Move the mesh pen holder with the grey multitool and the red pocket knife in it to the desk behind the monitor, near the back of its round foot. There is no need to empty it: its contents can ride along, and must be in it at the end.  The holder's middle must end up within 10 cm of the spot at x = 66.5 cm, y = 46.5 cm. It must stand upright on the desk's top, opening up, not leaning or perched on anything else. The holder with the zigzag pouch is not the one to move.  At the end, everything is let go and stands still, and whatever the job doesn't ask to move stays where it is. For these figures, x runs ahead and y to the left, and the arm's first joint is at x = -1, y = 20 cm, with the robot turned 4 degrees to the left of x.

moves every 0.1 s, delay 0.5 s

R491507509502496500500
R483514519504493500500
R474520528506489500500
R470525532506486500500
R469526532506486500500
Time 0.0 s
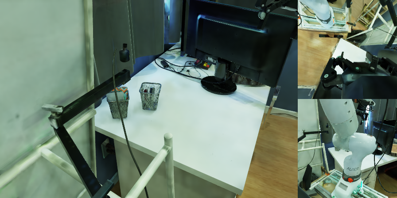C535 R577551388474595481403475506088e614490284

R469525533506485500500
R469523535506485500500
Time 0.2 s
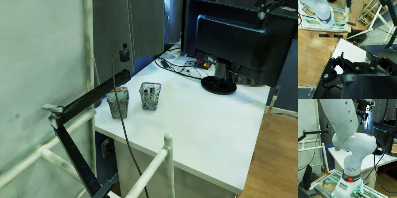C535 R576552390474595482403475504088e614489285

R469521536507484500500
R477514529505488500500
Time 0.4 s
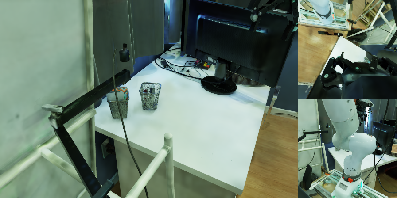C535 R572556394476596484403475498088e614488288

R477514529506487500500
R476515531507486500500
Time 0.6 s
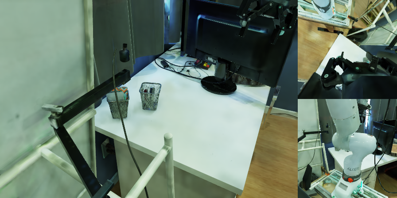C535 R567560398477596485404475490088e613487293

R473518535508484500500
R479514528506487499500
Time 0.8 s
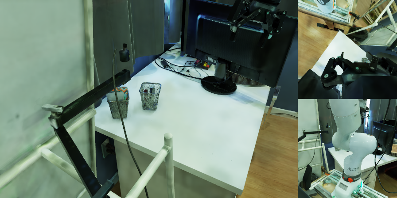C535 R563564402478597486405476483088e613485297

R478516529506487498492
R477517532507486498491
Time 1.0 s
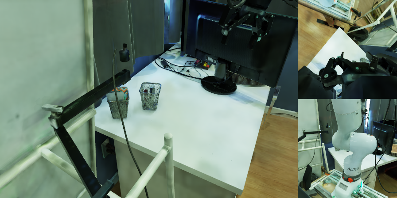C535 R559567406478597487406475477088e612485302

R473519536508484499494
R479515528506487499500
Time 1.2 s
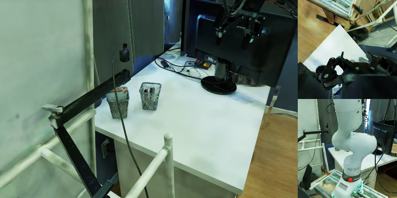C535 R555569409478597490408476470088e611484305

R478516530506486499492
R477517532507485499492
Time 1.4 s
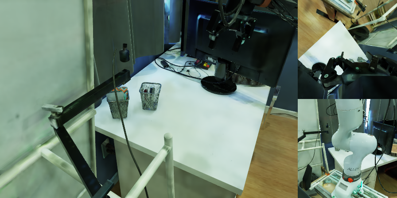C535 R552572413479597490410476464085e610484310

R473520536509484499494
R470523537509483499492
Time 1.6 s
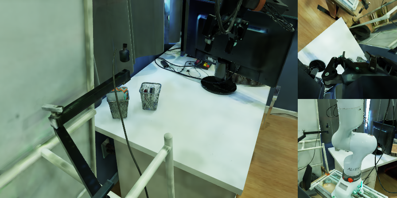C535 R548575416479598493412478458079e609483314

R468525538509482499492
R468525538508482499495
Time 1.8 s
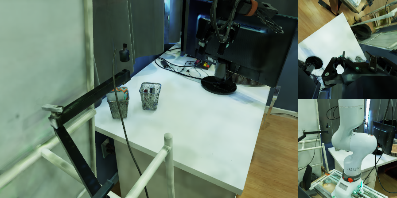C535 R545578420480598494415479452077e607483318

R468525539508482499492
R468525539509482499492
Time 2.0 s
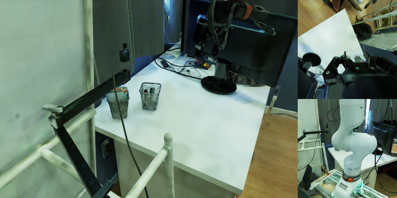C535 R542581424480598496418481446071e606484322

R468526539509482499494
R468526539509482500493
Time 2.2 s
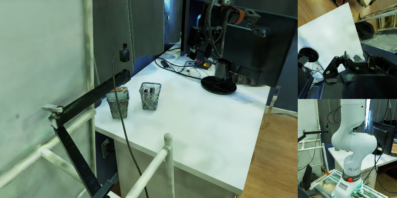C535 R538585428480598499423484438063e604484328

R467527538509482500493
R467527539509482500492
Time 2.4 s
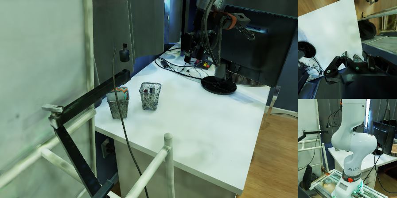C535 R533589432481598501428487432062e602486333

R475519530506486500500
R475519530506487500492
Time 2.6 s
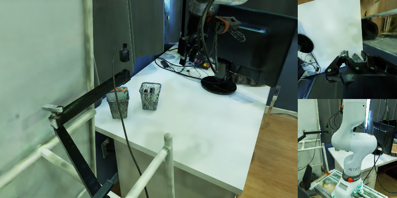C535 R529593437481598504434490426055e600487339

R474520531507486500492
R471524534509484500492
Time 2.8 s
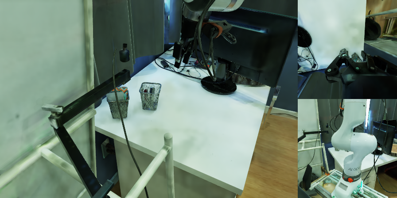C535 R525597441480598506440493420048e598490344

R476519527507487500500
R475523528507487500500
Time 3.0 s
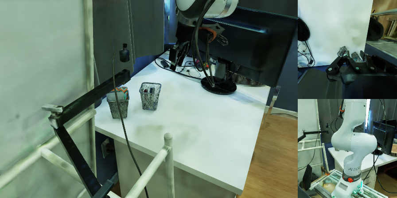C535 R521601445480598508447496416048e596492349

R475525530507487500500
R472528533508485500500
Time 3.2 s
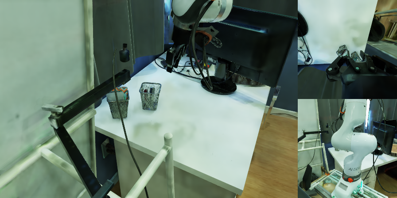C535 R519603447480598508450497413044e595494353

R477522527506488500500
R478523525506489500500
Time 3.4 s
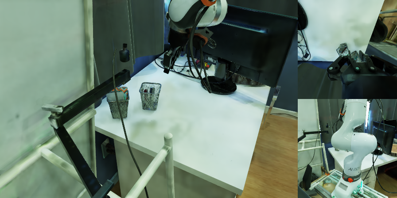C535 R515608452479597511457501410040e593497357

R481521524506490500500
R482520522506490500500
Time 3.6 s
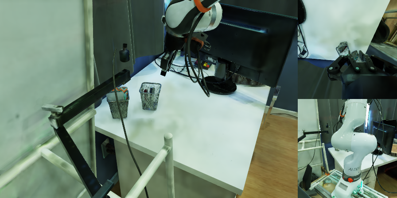C535 R512611454478597512462503407040e591500361

R484518520506491500500
R487514518505493500500
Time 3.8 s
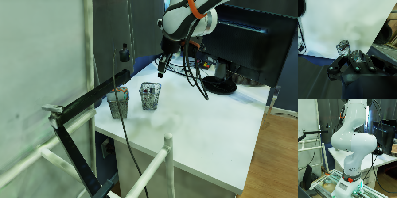C535 R509616457477597513468506405040e590503365

R490511515504494500500
R492509514504495500500
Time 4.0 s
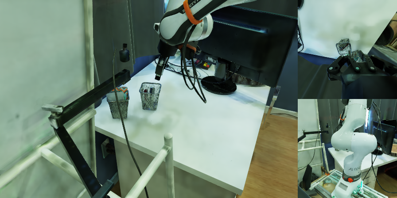C535 R507618459477596514471507404040e589506367

R494508512504496499500
R494508511503497499500
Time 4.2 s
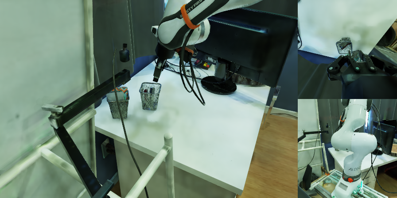C535 R504622461476596515476509403040e587509370

R494508510503497499500
R495508511503497500500
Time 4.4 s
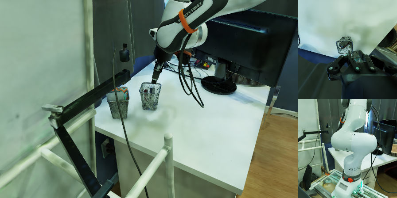C535 R503625463475596515478510403040e586511372

R496507511503497500500
R497504511503497499500
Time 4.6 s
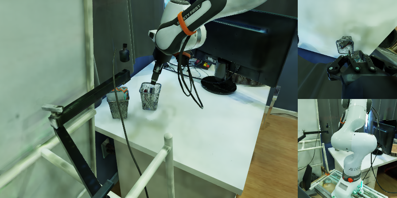C535 R502626463475596516480511403040e586512373

R498502510503498499500
R498499509503498499500
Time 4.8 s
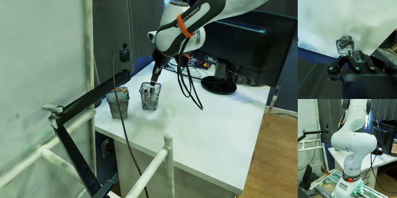C535 R502627463475596515480511403040e585513373

R499498508503498499500
R499498508503498499500
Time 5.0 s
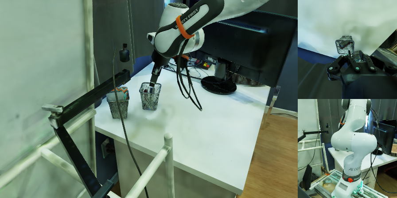C535 R501629464475596516481511402040e585514374

R499499507503498499500
R499499506
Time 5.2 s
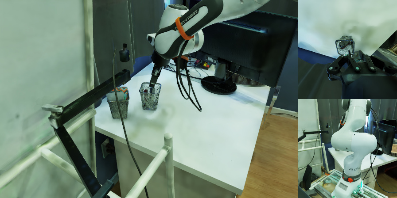C535 R501630464475596515481511402040e585515375

R499500504
R499501502
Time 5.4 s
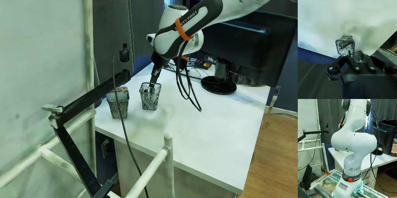C535 R501630464475595516481511402040e585515375

R500500501
hold
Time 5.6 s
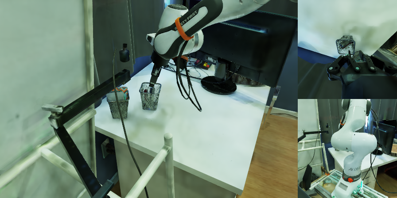C535 R501629465475595517482512402040e584515375

hold
hold
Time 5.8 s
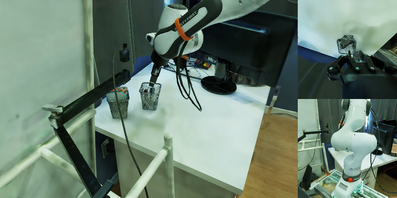C535 R500629466475595517483513402040e584515375

R500507497
R499515495
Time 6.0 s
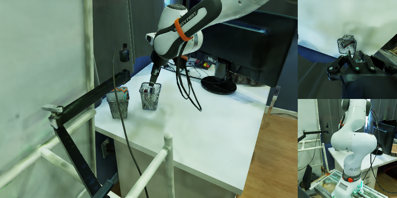C535 R500629466475595518483514402040e584515375

R497524495500499500500
R496531496
R496533498
R495533501500499500500
R494530503
